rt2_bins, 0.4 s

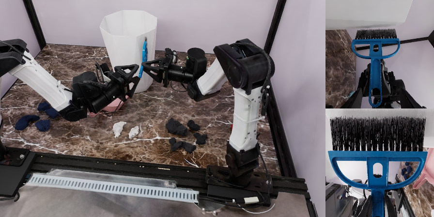R 293 -66 215, 17 98 6, 13 4 -99, 17. L 246 -42 218, 80 -58 11, -16 -3 99, 52. Camera -486 -221 767, 72 9 -69, 12 -99 0

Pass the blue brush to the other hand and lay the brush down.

0 128 128 127 128 129 128 255 132 125 128 127 128 128 114
